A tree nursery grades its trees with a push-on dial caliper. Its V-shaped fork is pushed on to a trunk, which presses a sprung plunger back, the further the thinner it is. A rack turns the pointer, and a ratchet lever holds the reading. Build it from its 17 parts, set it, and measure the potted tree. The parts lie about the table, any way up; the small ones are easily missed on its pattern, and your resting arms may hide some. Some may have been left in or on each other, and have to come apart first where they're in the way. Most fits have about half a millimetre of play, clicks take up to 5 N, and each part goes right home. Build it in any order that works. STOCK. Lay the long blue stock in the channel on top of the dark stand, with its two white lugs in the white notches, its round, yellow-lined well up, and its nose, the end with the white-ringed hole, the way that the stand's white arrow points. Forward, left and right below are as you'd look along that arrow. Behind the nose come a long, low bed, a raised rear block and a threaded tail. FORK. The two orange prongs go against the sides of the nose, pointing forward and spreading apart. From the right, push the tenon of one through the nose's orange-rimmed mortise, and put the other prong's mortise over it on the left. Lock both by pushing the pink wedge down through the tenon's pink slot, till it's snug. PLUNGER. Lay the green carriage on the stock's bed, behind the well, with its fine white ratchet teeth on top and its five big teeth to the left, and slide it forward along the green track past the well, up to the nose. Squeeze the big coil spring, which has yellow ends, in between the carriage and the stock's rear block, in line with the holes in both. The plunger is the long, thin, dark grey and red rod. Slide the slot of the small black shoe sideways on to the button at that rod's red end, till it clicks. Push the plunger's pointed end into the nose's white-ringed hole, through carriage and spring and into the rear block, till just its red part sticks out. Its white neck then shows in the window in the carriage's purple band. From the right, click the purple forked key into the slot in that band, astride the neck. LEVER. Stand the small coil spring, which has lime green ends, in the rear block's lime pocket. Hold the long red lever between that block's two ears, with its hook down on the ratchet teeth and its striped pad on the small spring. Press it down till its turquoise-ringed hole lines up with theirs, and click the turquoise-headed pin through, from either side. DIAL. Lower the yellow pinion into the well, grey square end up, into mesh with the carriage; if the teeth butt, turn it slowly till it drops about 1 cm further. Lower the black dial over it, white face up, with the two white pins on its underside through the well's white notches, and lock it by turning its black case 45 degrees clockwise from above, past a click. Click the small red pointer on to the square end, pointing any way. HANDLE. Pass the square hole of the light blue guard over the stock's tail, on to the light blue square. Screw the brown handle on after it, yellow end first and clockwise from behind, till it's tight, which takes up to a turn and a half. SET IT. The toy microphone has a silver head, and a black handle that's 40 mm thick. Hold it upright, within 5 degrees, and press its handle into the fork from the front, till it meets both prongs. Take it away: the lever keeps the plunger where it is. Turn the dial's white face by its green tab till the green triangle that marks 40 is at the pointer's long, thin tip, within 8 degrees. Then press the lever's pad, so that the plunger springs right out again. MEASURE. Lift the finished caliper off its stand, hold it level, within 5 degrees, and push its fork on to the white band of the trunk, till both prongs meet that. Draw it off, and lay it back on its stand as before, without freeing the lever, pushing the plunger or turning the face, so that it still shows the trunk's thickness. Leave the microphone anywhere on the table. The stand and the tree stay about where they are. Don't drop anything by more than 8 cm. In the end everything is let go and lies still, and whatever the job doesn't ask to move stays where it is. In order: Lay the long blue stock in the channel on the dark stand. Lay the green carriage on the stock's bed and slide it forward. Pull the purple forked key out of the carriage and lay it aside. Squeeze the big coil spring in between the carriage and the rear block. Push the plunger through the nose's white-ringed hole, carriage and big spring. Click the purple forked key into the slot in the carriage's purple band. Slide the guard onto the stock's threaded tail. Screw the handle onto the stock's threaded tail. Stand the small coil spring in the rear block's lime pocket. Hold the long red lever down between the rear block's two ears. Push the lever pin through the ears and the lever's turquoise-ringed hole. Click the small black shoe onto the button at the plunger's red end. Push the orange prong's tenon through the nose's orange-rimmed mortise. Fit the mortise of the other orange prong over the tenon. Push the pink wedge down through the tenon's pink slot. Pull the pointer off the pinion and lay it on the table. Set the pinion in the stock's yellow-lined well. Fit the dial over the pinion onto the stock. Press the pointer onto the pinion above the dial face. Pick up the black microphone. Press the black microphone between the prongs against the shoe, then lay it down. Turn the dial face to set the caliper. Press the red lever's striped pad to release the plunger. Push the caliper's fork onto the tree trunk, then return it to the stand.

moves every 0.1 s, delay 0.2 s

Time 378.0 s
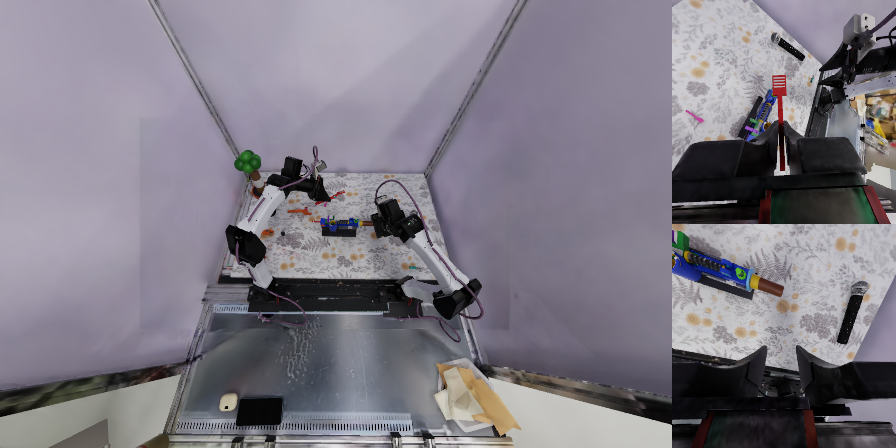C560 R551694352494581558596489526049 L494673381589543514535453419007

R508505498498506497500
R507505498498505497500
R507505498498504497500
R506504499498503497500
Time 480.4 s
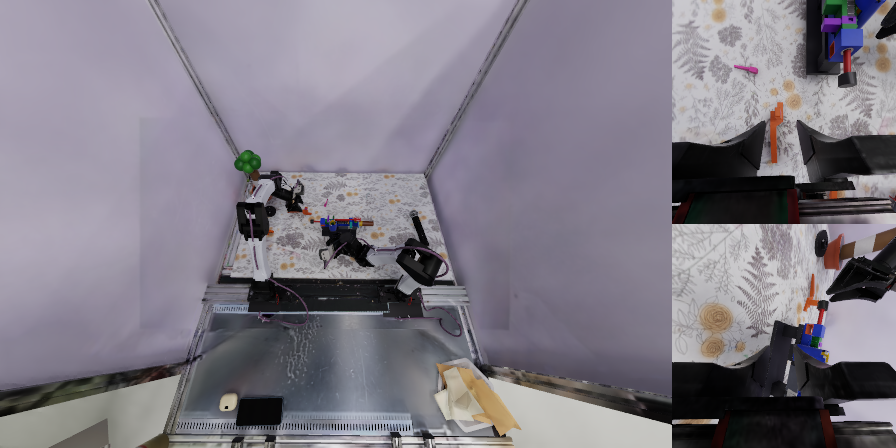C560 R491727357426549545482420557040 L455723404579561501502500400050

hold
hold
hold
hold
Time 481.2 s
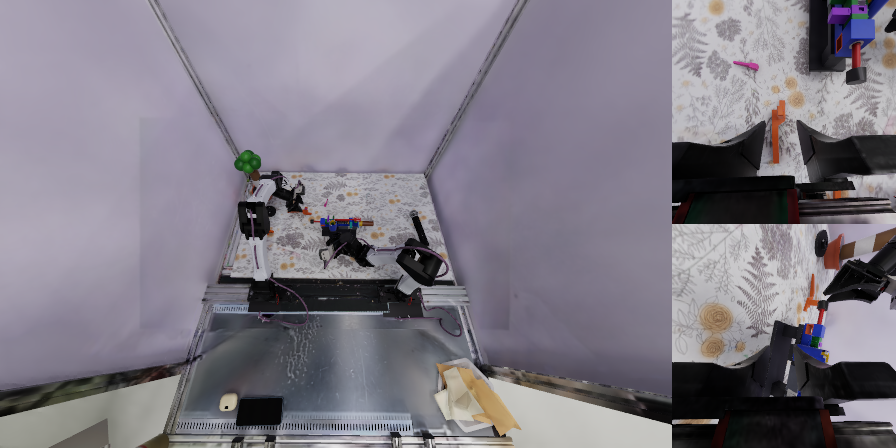C560 R491727357426549545482420557040 L454725405578562501502500400048

L511520503501501499493
L508516500500501499495
L506516497
L505516497
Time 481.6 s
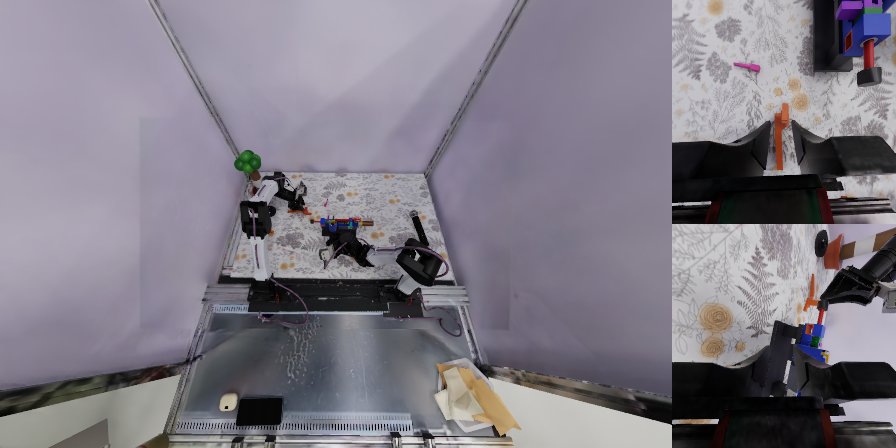C560 R491727357426549545482420557040 L457728407578562501500502400033

L505516496
L506517494497500500500
L505516493496500500500
L505516492496500500500
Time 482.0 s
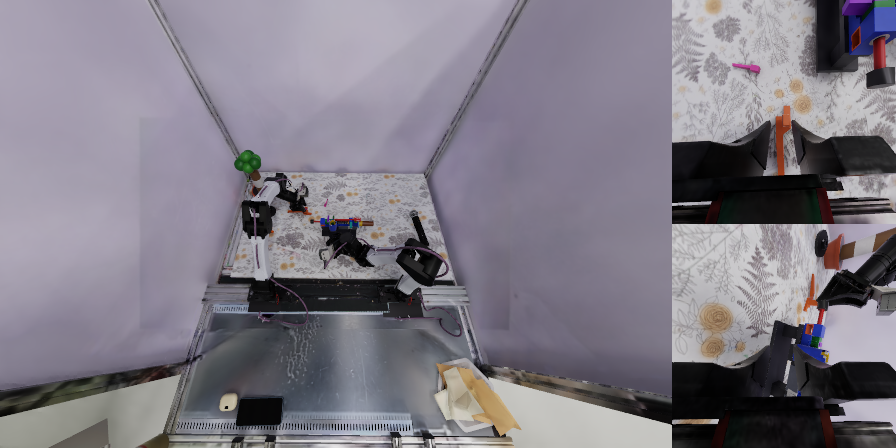C560 R491727357426549545482420557040 L458730407578562501500502400033

L504517492496500500500
L503515492496500500500
L502513493497500500500
L501510493
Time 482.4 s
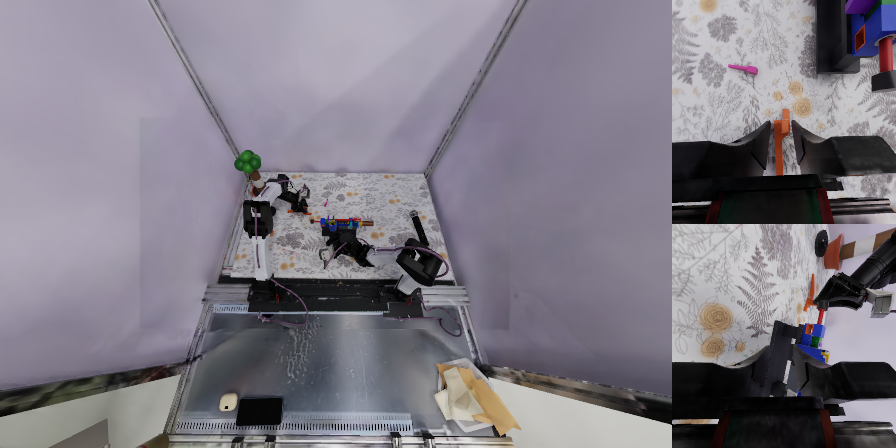C560 R491727357426549545482420557040 L460733407578562500500501400033

L500509493
L500508493
L500507494
L500505495
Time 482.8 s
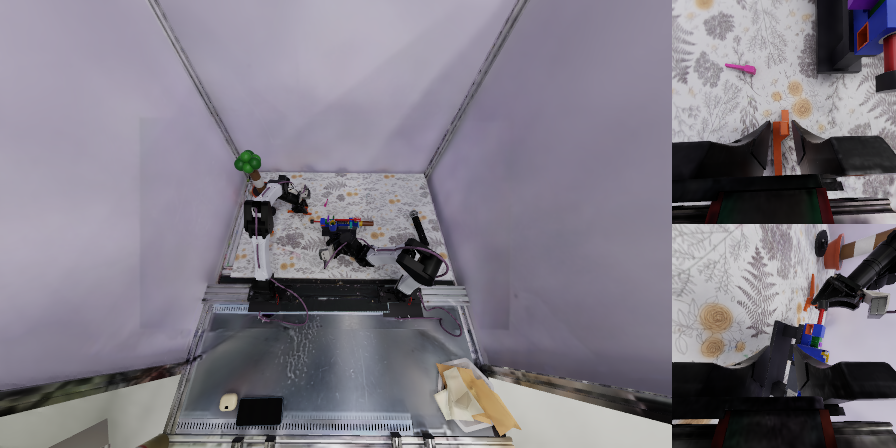C560 R491727357426549545482420557040 L460734406578562500500501400033

L500502497
hold
hold
hold
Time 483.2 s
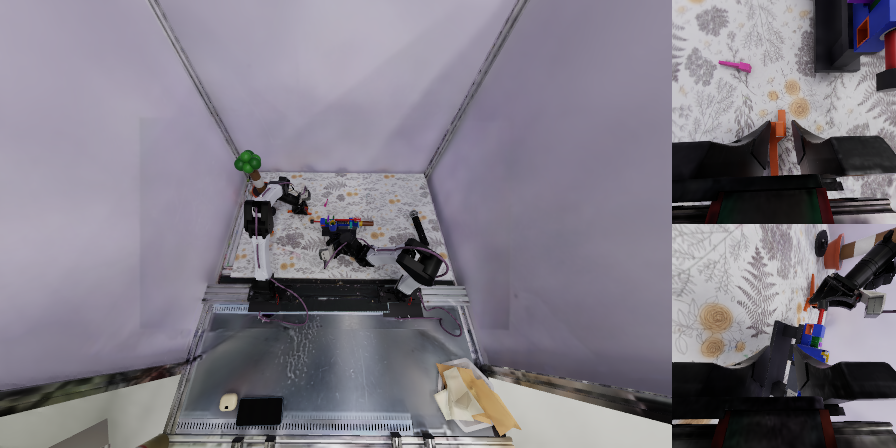C560 R491727357426549545482420557040 L460736405578562499500499400033

hold
hold
L500499500500500500467
L500499500500500500467
L500499500500500500480
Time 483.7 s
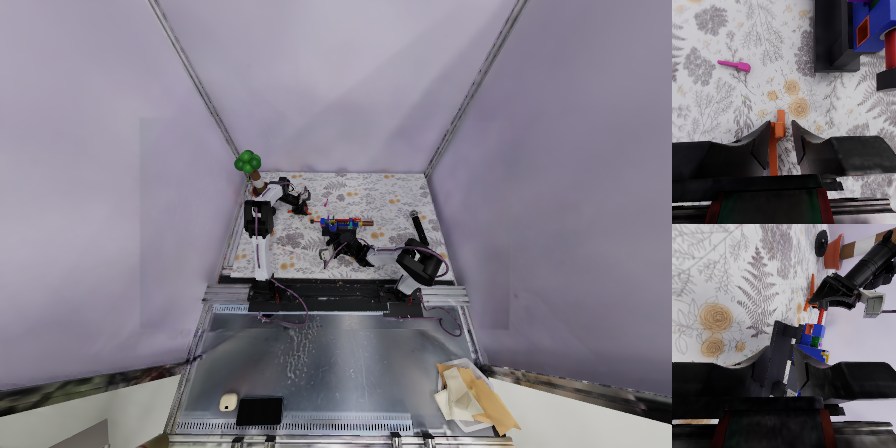C560 R491727357426549545482420557040 L460736405578562499500499400027

L500499500500500500491
L500499501500500500491
L500499501500500500491
hold
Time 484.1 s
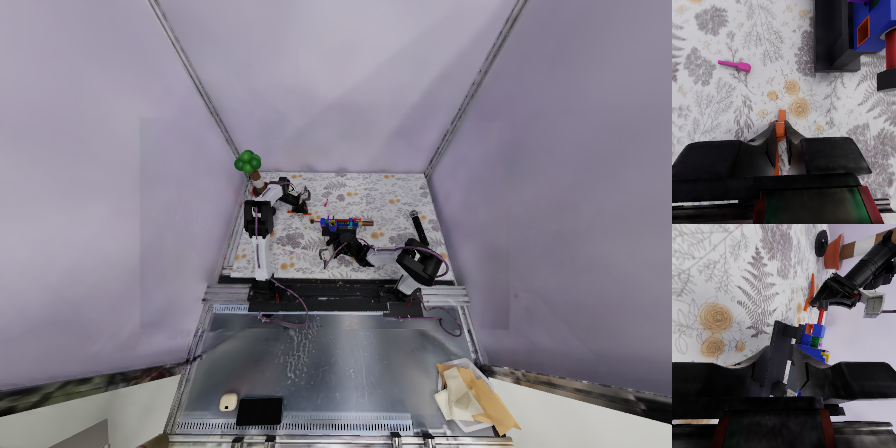C560 R491727357426549545482420557040 L460736405578562499500499400010

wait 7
R508501498494502499500 L501489501
R516501496488503498500 L502480500501500499491
R522501492483504497500 L509470498508502497491
R525502490480505496500 L516462495514505494491
R529489492477506499500 L524454485520507492491
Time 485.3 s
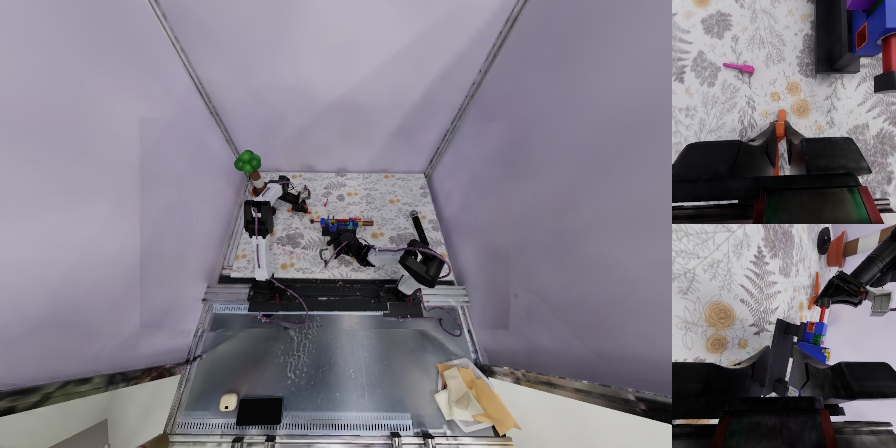C560 R493727356427552544482423561040 L460734406578562500500500400010

R532474495474508502500 L530447479525509489491
R535459498473510505500 L534447474527510487491
R536452496473510506500 L536450474529511486491
R536458492471509505500 L536453475529511486491
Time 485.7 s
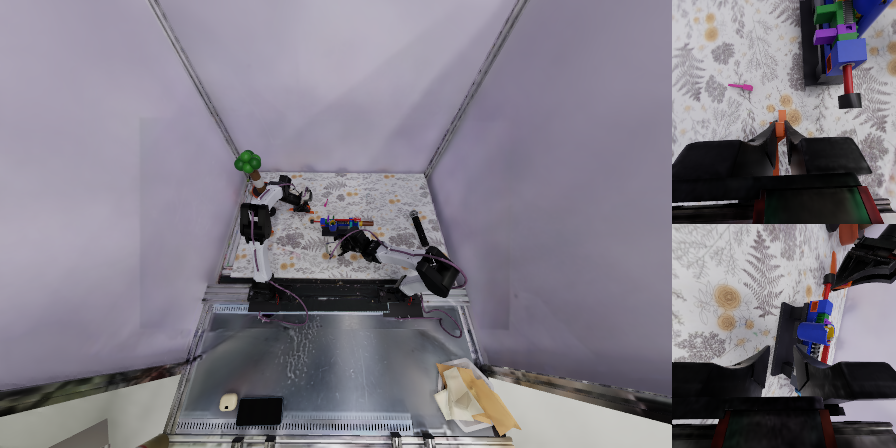C560 R501724355430559541486433573040 L465726401580560502496509400010

R538464488468509504500 L536455474528511486491
R535467489468509505500 L536455474529511486491
R532465489468510506500 L535454473528511486491
R524466491469510507505 L534454472528511486491
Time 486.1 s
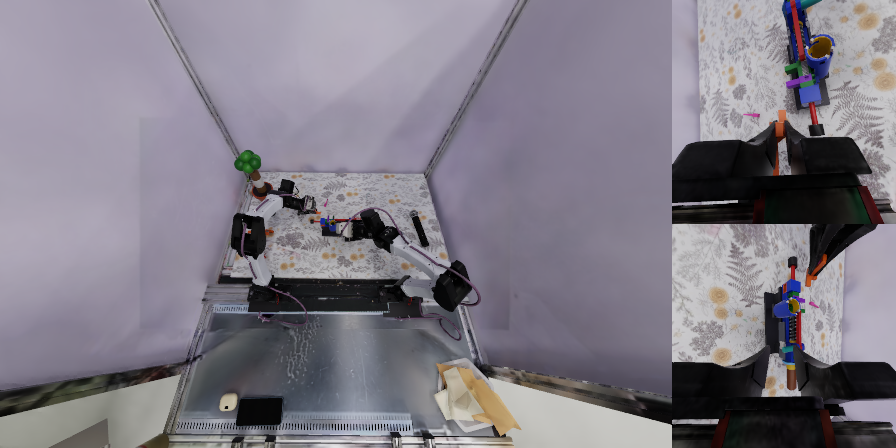C560 R514703359431560540506449586040 L476714390586550507487535407010

R517467493469510508505 L534454473528511486491
R508476496469510508500 L533455471527511487491
R503483497468510507500 L533456470527511487491
R497488497468510507500 L530458471526510487491
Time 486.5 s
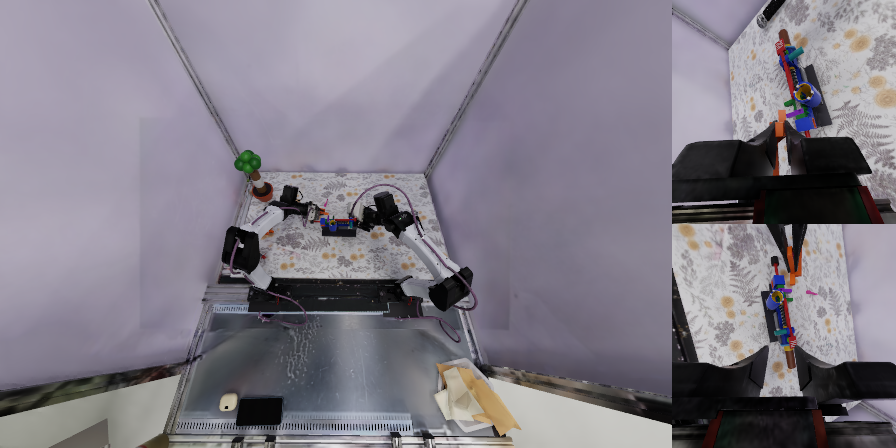C560 R522688362431562537521469593044 L486703380591540508482558420010

R493488498470510508500 L528461472525509488491
R493492497475508507500 L520469480520506490491
R491494497477507506500 L520472479518506491491
R488493498477507506500 L519476476517506492491
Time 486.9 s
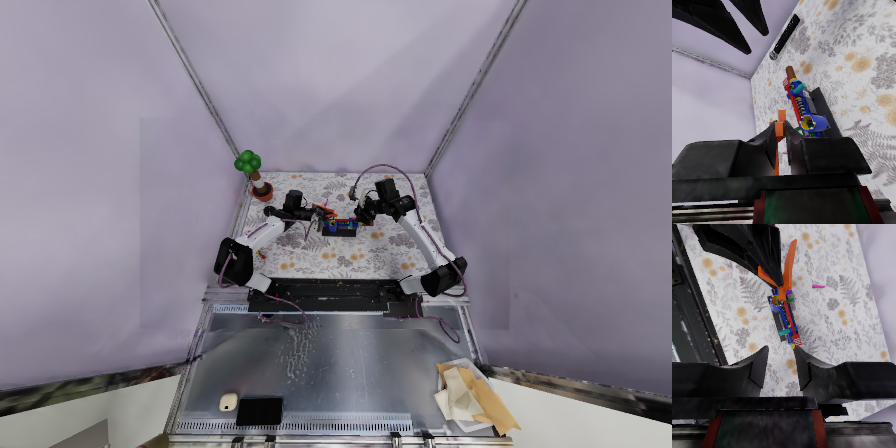C560 R521682364431565530533492594044 L496693370596529504480575437010

R486492501479507506500 L520479473516506492491
R481491503476508507500 L512483481513504494491
R479491504474509508500 L504488494510500495491
R476490506472510508500 L498493503507498497491
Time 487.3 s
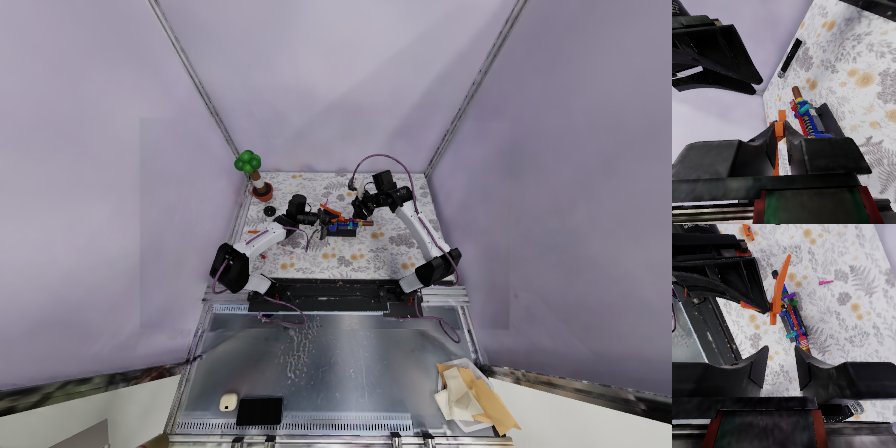C560 R518679366430567525541509591044 L504687361597522498480584449010

R475491505472510509500 L497496504505497498491
R475493505474509508500 L497498503504498498491
R477495504478507508500 L497498503504498498491
R480496502482505506500 L497498502504498498491
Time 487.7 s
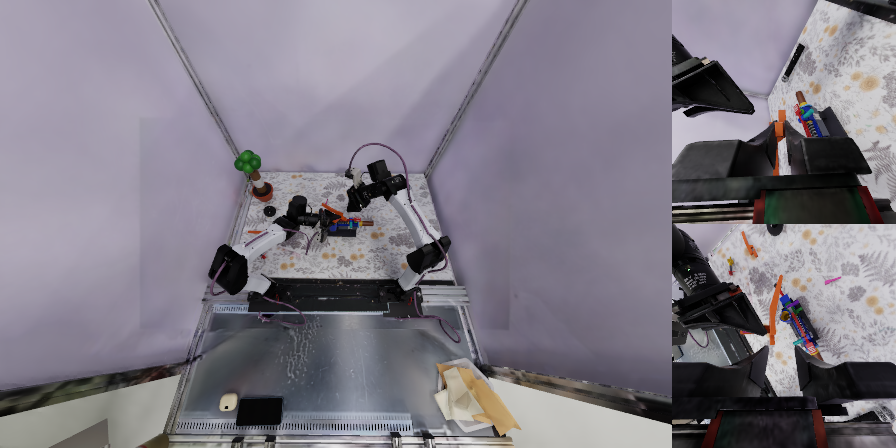C560 R512676371428567521551529581044 L505685360598521498481586452010

R483500499487502505500 L498497502503498499491
R484503497490500503500 L498496502
R485505496493498503500 L499497502
R485505498495497502500
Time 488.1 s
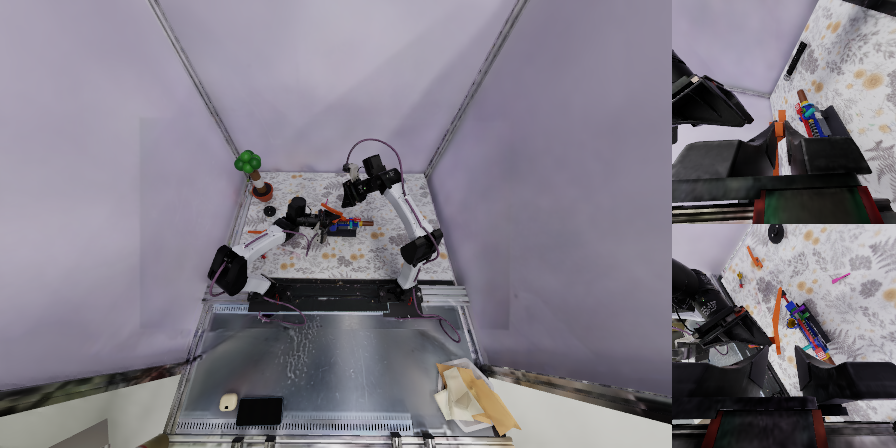C560 R508675374427566518555541573044 L504685360598519500483587454010

R485505501496497502500
R485505503497497502500
R485505504497498502500
R488503504498498503500
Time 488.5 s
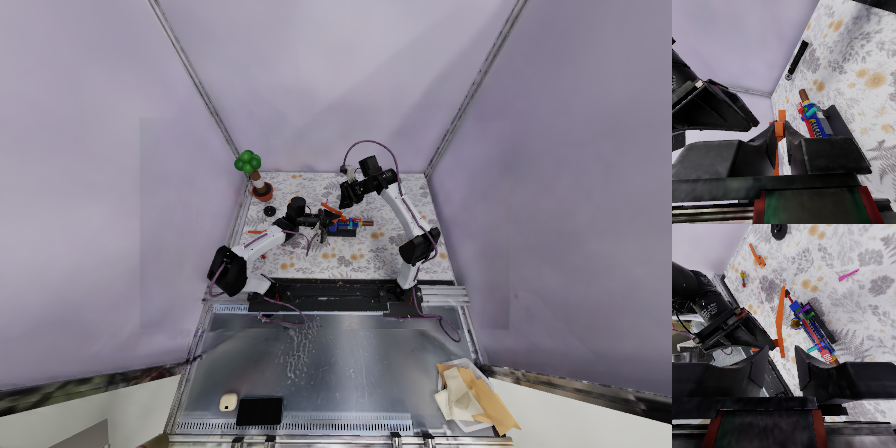C560 R505676373427567515555543572044 L504684361598519500483588455010

R491501504499498503500
R493500504500498503500
R494500503499498502500
R494500503499498502500
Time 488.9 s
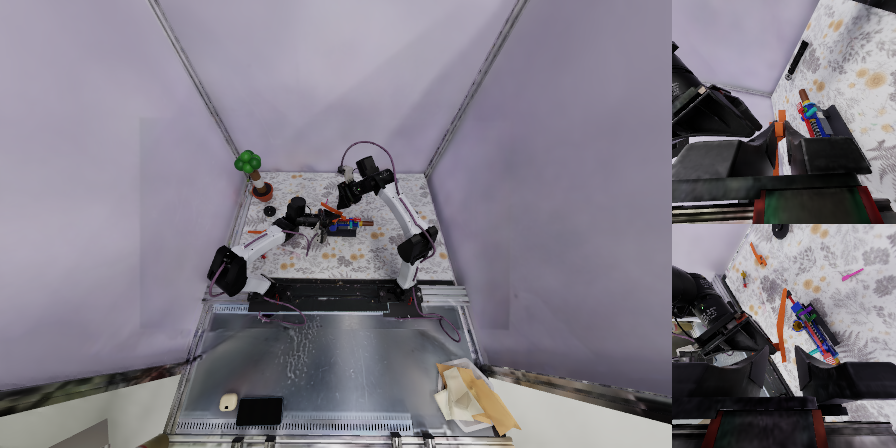C560 R503677373427567514554544571044 L504684361598519500483588455010

R494501502499498502500
R495501501499498502500
R496500500
R497499500
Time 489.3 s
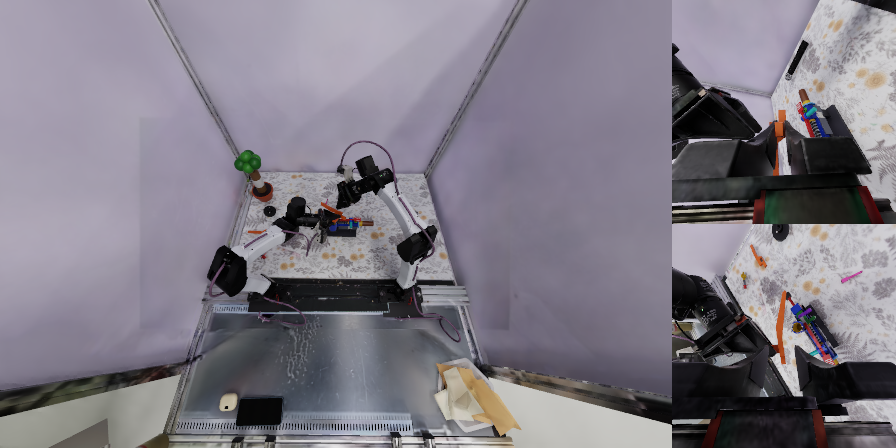C560 R502677374427566514554544572044 L504684361598519500483588455010

R498498500
R499498500
hold
hold
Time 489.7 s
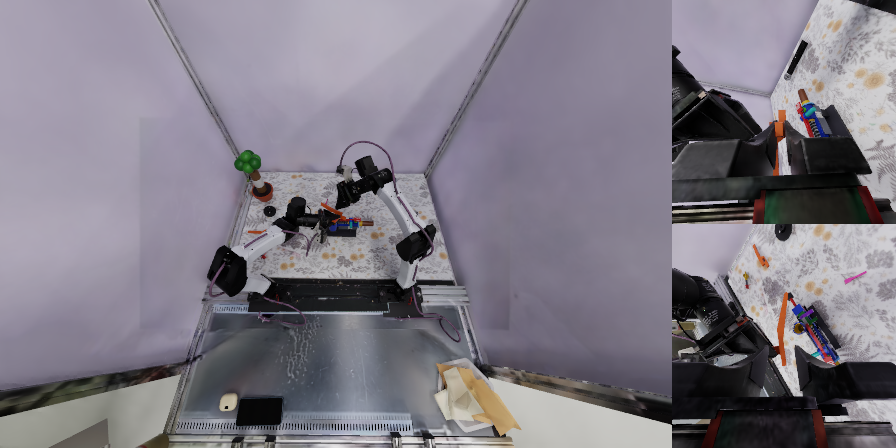C560 R501677374425565513552546572044 L504685361598520500483587454010

hold
hold
R494503502501501501486
R489506505501501502486
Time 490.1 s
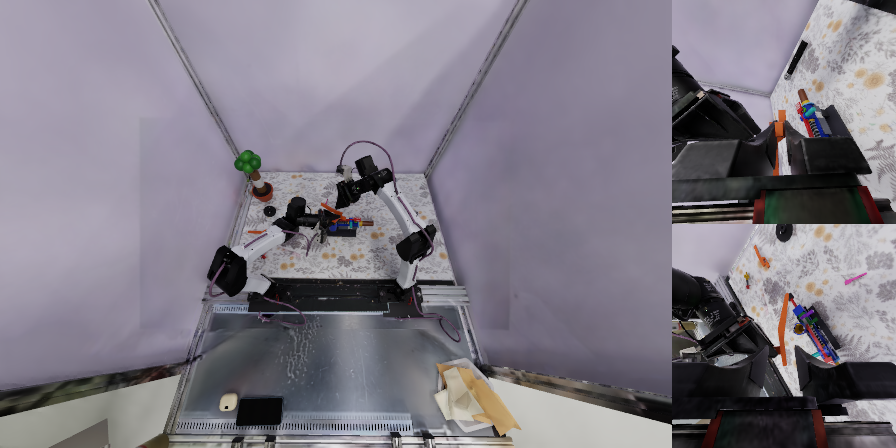C560 R501677374425565513552546572044 L504685361598520500483587454010

R489507504501501502489
R491513502
R493516501498502499500
R494516500497502498500
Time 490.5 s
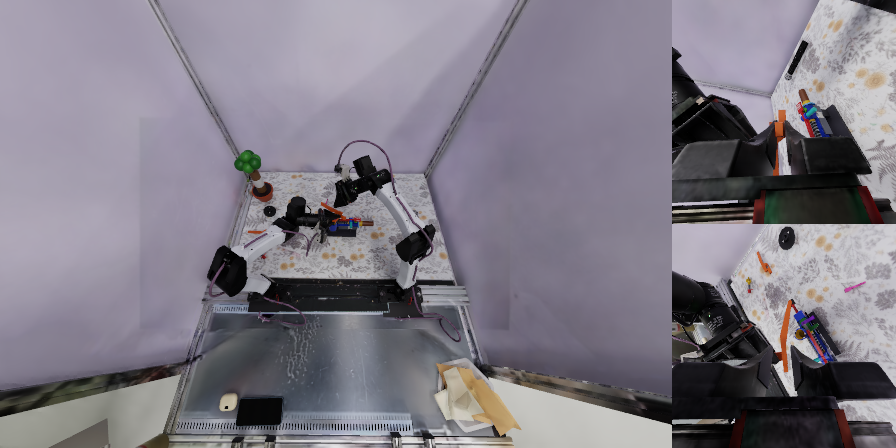C560 R498677375423563514550545574031 L504684361598519500483587455010

R495514500498501498500
R496515500498501498500
R497518501497502497500
R497520500496502497500
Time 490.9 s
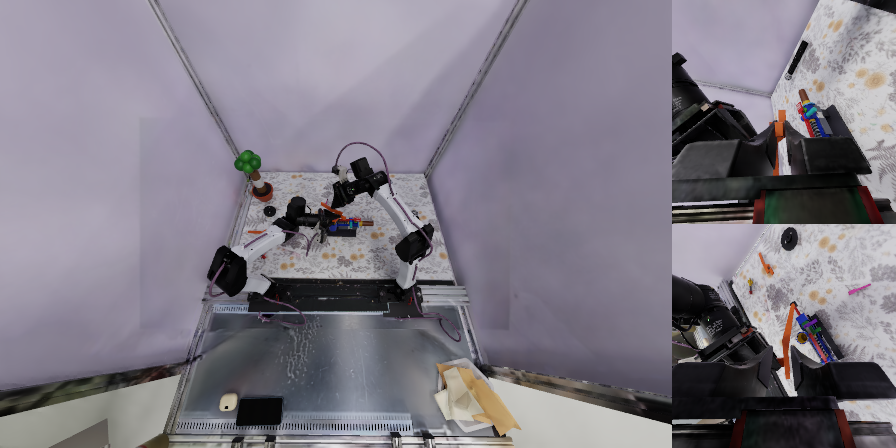C560 R495678374423562513549546574031 L504684361598519500483587455010

R497519500496502497500
R500517501497502496500
R502514501498502496500
R503513502498502497500
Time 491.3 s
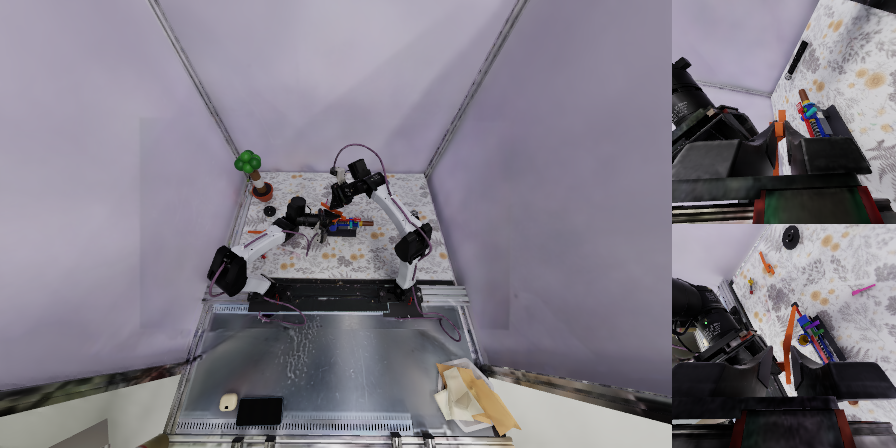C560 R494680374422562512549547574031 L504684361598519500483587455010

R503511501498502497500
R503511501498502497500
R504510501498502497500
R503508501499502497500
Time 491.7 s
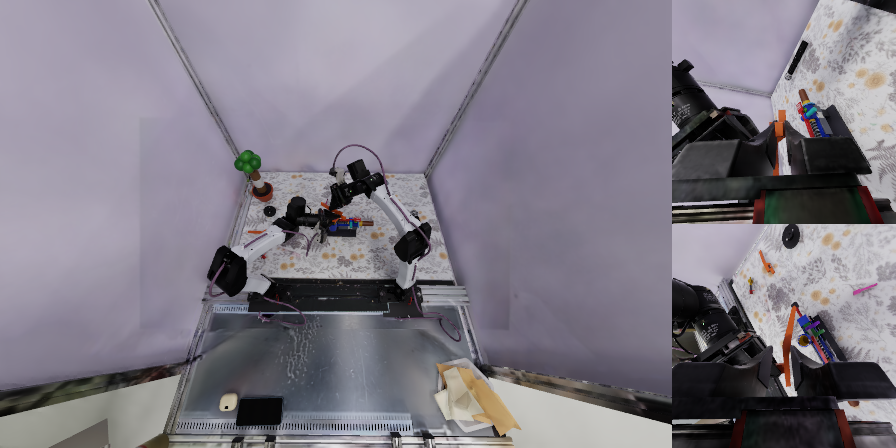C560 R493681374423562512549547573031 L504684361598519500483587455010

R502506501
R501503501
hold
hold
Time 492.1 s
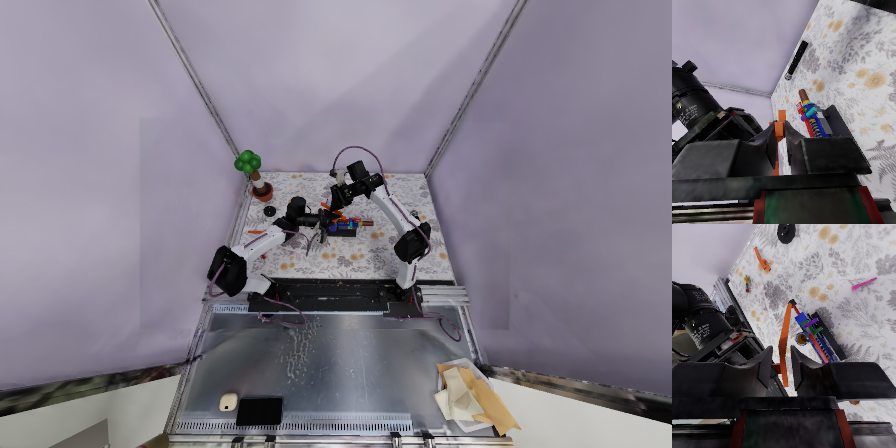C560 R494683374424564512552547572031 L504684361598519500483587455010

hold
hold
R500499499500500501470
R500499499500500501470
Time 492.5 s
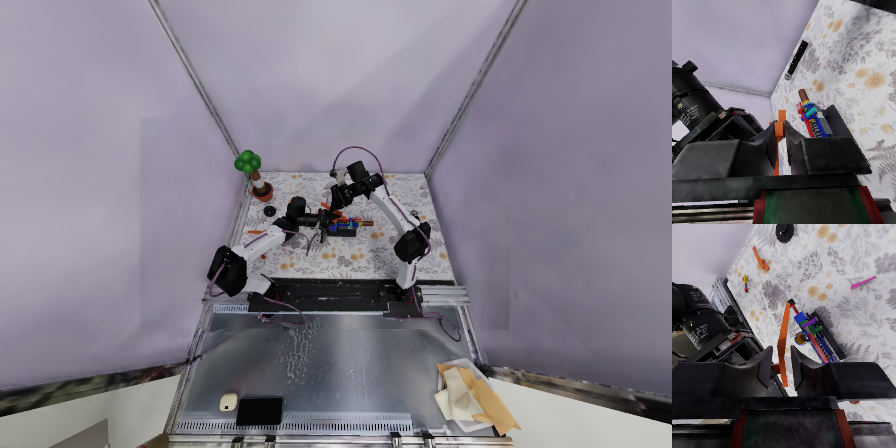C560 R494684375425565513552546572031 L504684361598519500483587455010

R500499500500500501481
R500498499500500501488
R500498499500500501488
R500498499500500501488
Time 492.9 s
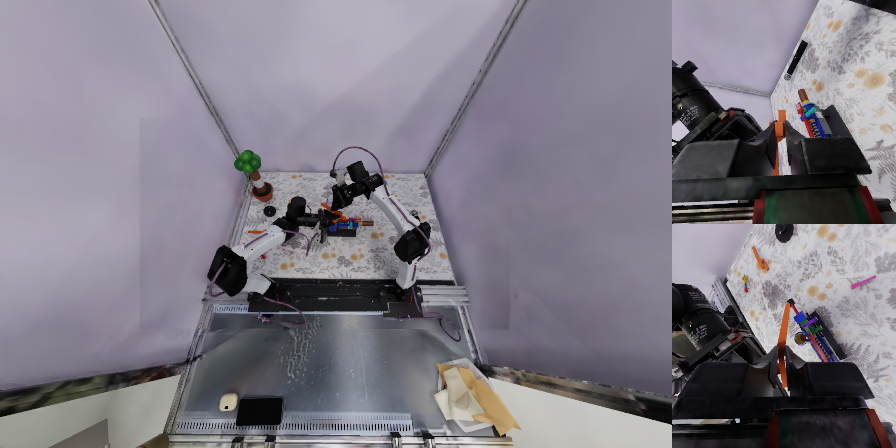C560 R494684375425565513552546571013 L504685361598520500483587454010

R500498499
R500497499
R500497499
R500497499
R500497499
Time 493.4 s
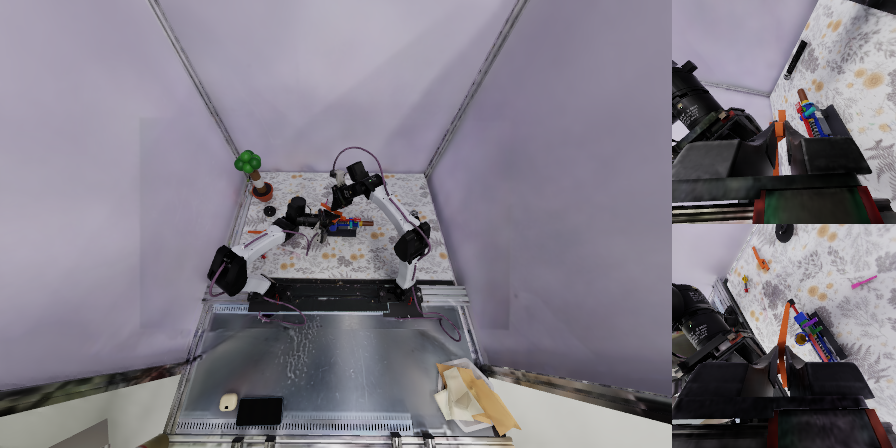C560 R494684375425565513552547571013 L504685361598520500483587454010

R500497499
R500497499
R500497499
R500497499
R500497499
R500498499
R501498499
R500498499
R500498499 L500500499500501500518
R500498499 L500502497500502500518
L491502495499503501516
L483505493497503502500
L482506492496503503500
L481505492496502503500
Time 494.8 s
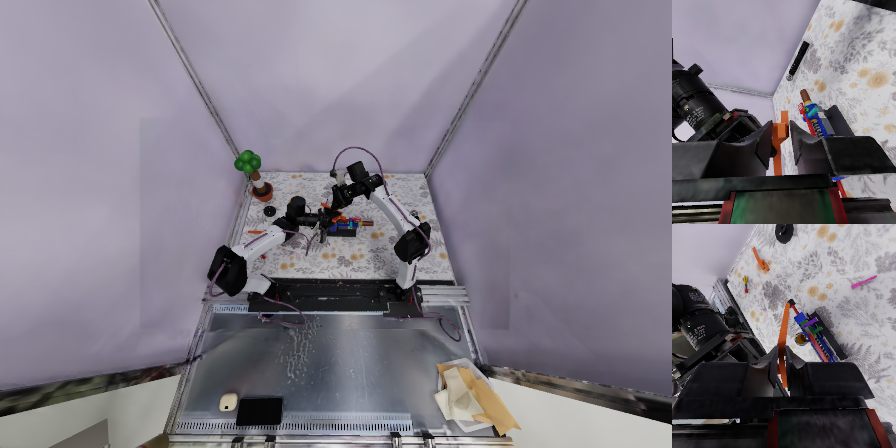C560 R494684375425565513552547571013 L504684361598518500483588456027

L484505491495502503500
L485505492495501502500
L486505494495500502500
L487505493495500502500
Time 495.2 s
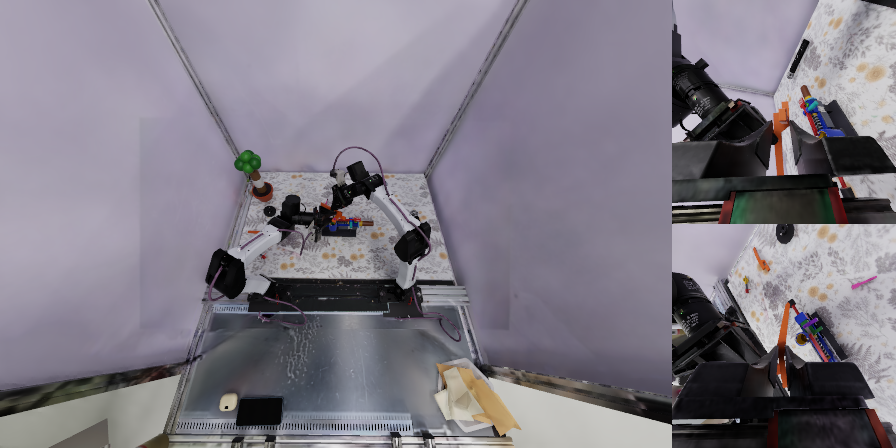C560 R494684375425564513552547571013 L499682362598518500483589457027

L488507493495501503500
L488508493495501503500
L488508493494501503500
L492507492495501502500
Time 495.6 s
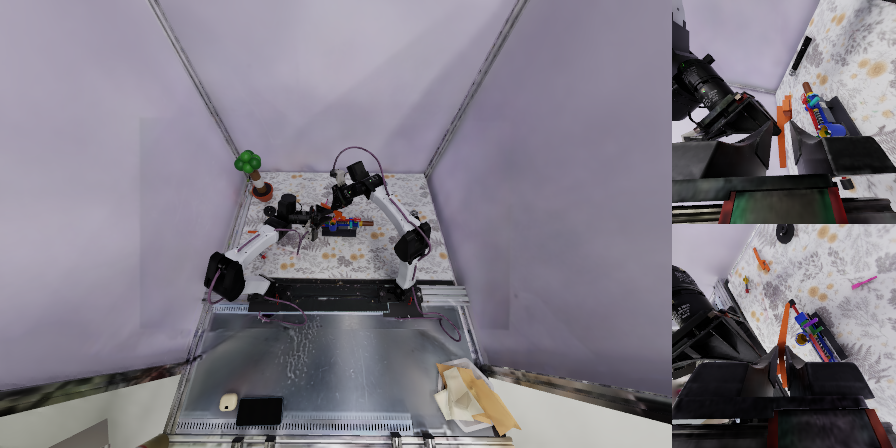C560 R494684375425564513552547571013 L495681363598518502484589458027

L494506492495501502500
L497506491495501502500
L497507492495501502500
L497508492494501502500
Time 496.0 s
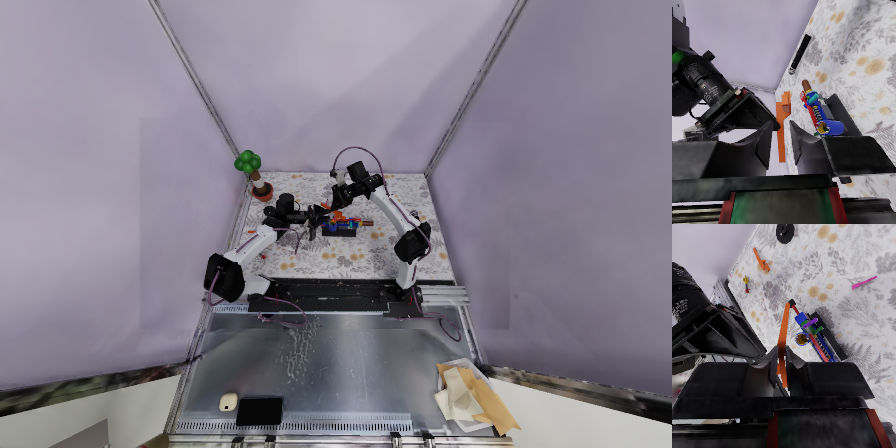C560 R494684375425564513552547571013 L494681363598518502484589458027

L497508492494501502500
L497508493495501502500
L498507495496501502500
L499506497497501501500
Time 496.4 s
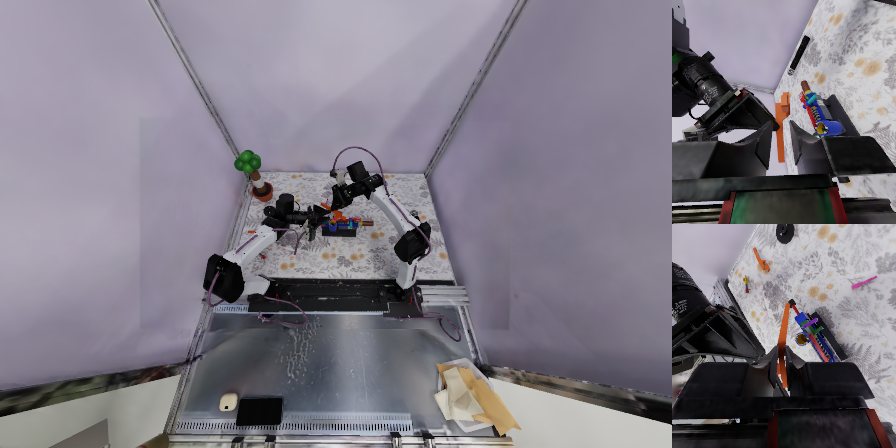C560 R494684375425564513552547571013 L493681362598519501484589457027

L499505498
L500503499
L500503500
L500502500
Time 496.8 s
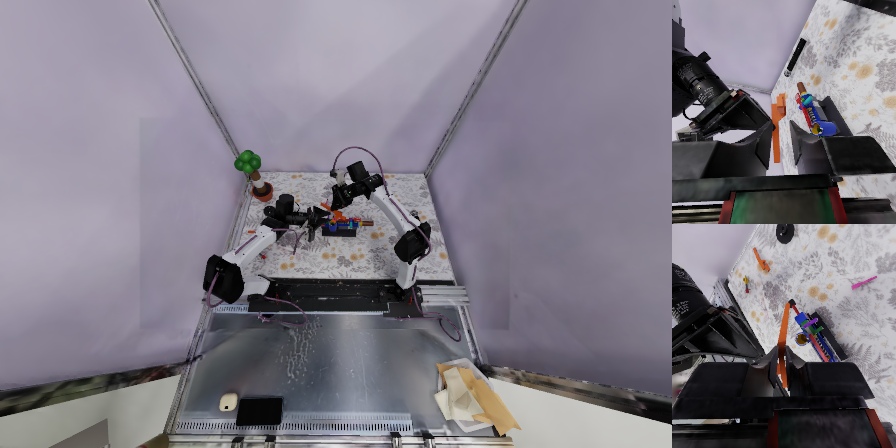C560 R494684375425564513552547571013 L493682361598520500483587454027

L500503500
L500503500
L500502500
L500502500
L500502500
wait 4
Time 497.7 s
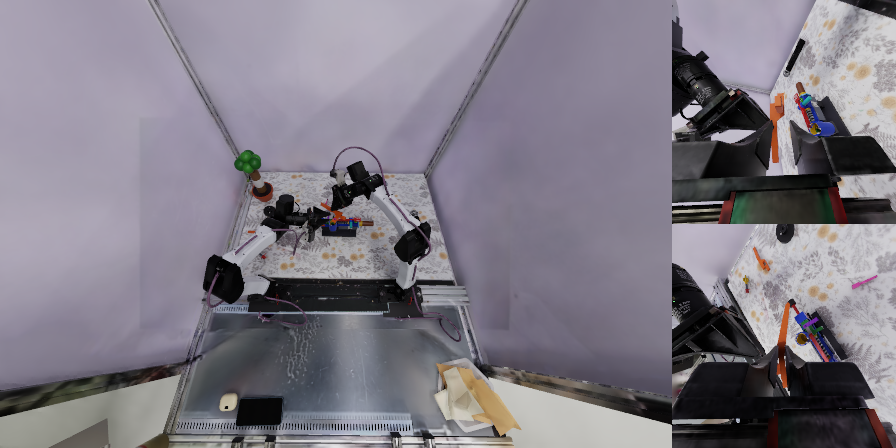C560 R494684374425564513552547571013 L493683360598520500482587454027

L498501502493497498500
L495503503485494496500
L492508503478492496500
L490509502475491495500
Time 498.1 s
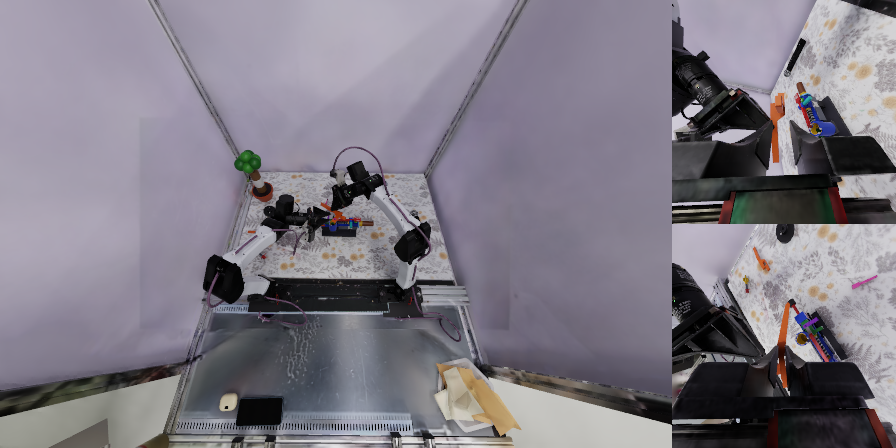C560 R494684374425564513552547571013 L493683361598519500483586452027

L489508501475491495500
L489508500475490494500
R500500502502499500490 L489508500474490494500
R501500503503498499490 L489508501474490494500
